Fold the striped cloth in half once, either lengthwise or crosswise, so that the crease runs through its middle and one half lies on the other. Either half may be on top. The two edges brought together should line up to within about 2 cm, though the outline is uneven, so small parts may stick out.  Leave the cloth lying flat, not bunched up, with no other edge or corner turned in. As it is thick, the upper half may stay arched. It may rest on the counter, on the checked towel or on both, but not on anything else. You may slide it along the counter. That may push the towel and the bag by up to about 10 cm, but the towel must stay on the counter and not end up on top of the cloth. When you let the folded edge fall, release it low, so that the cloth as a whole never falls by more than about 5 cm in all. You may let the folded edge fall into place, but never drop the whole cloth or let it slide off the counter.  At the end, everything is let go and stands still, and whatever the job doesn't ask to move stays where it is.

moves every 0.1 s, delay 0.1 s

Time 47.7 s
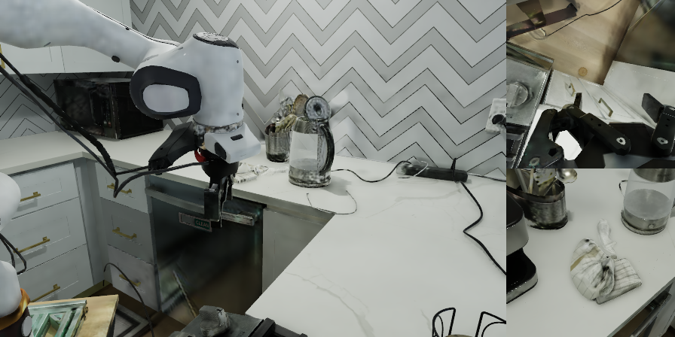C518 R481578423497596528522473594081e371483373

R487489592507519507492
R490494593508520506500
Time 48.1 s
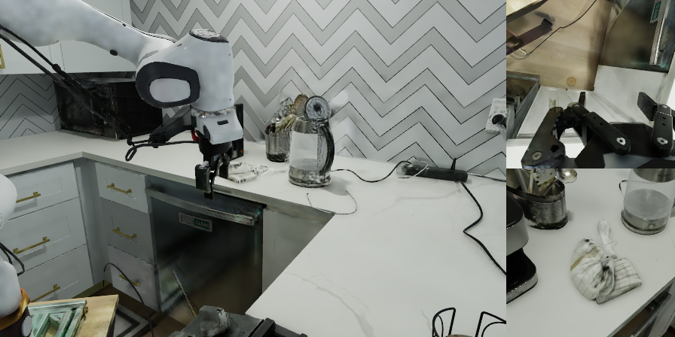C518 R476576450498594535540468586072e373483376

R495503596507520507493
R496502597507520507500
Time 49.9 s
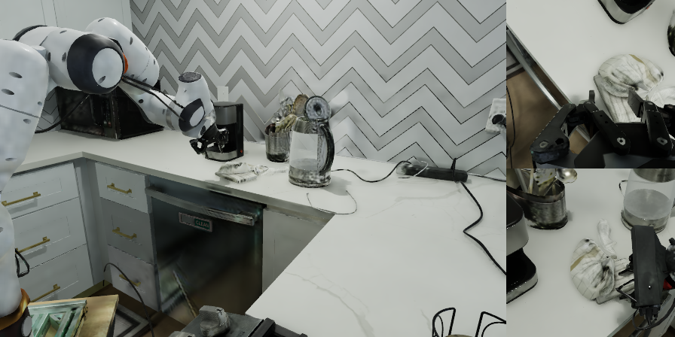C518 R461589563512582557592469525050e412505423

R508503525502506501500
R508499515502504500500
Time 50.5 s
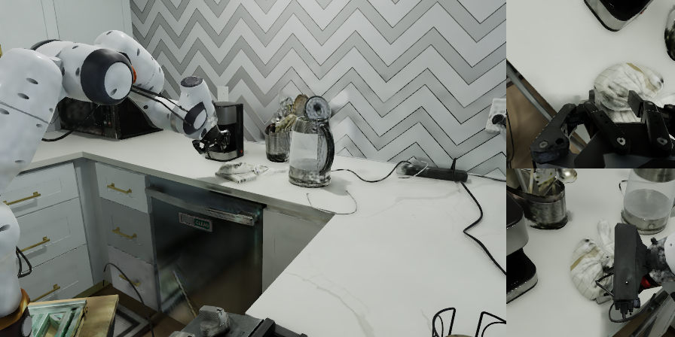C518 R462589567513581558593469521050e412508426

R502501503
R501501502
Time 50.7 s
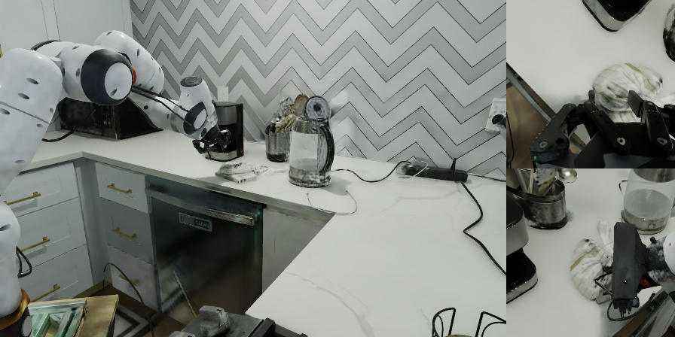C518 R462589568514580558593469521050e412509426

hold
hold
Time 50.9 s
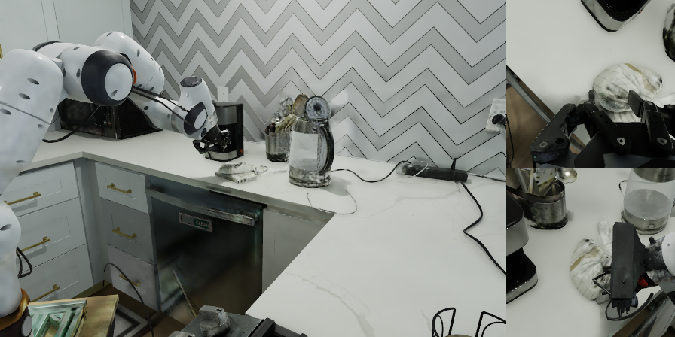C518 R463590568514580558593469520050e412509427

hold
hold
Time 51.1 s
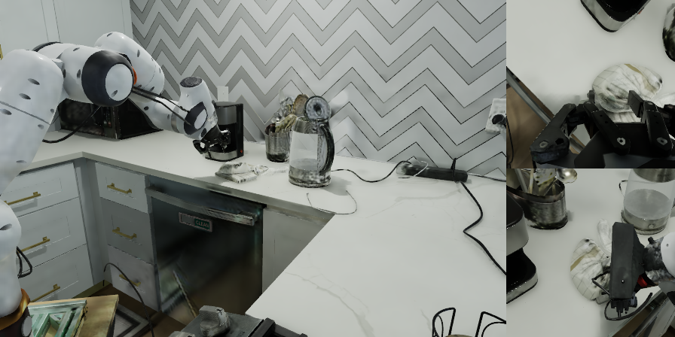C518 R463590568514580558593469520050e412509427

hold
R500506506500500499500
R500512513501500499500
R500524527504500498500
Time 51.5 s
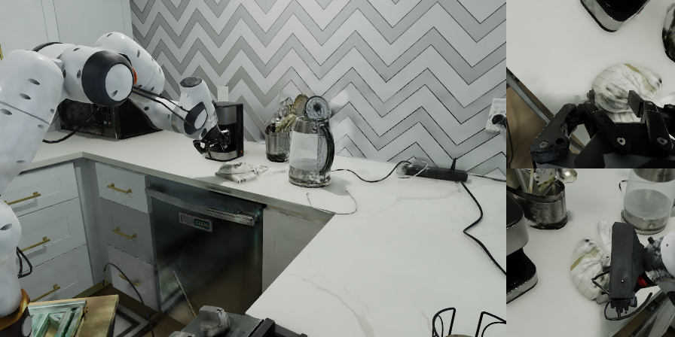C518 R463591570515581557593469520050e412510428

R501534539506500498500
R504538538506500498500
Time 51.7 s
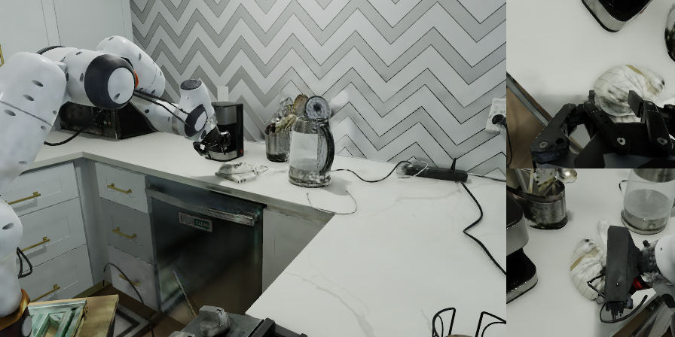C518 R462596574515580559593468520050e413515432

R506538533505500498500
R509531524504500498500
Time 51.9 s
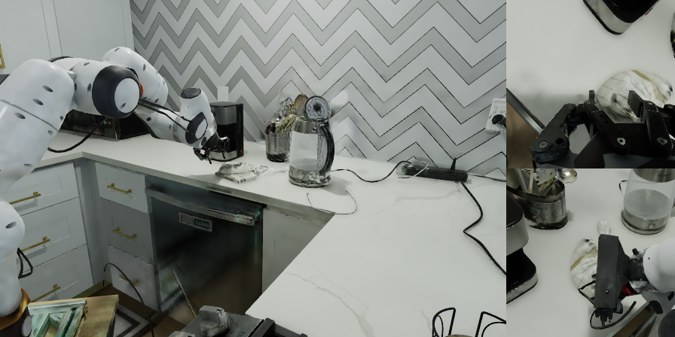C518 R462603578515579559592467520050e413520436

R510523518504500499500
R509514513503500499500
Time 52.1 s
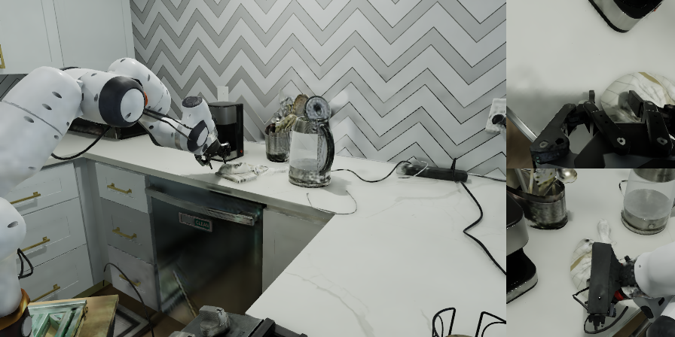C518 R462606579515579560592467520050e414523437

R508508510503500499500
R506503507502500499460
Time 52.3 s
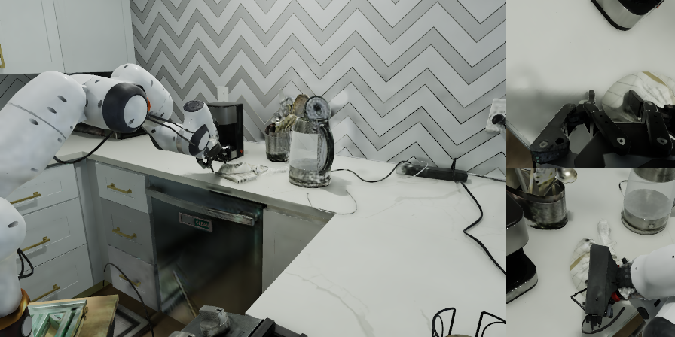C518 R463608581515578560592467519048e415525439

R504501504502500499460
R503501503502500499460
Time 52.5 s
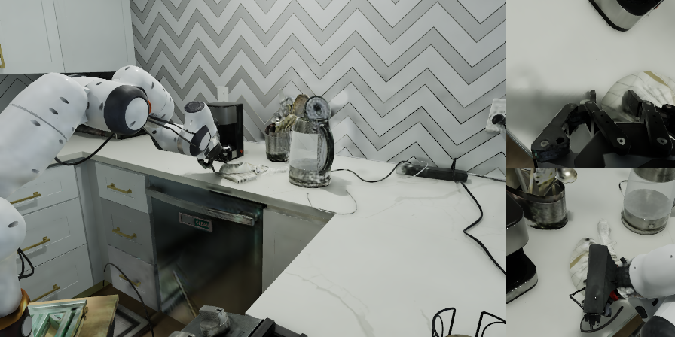C518 R464607581516578561592467519034e415526439

R501502502502500499462
R501503501501500499470
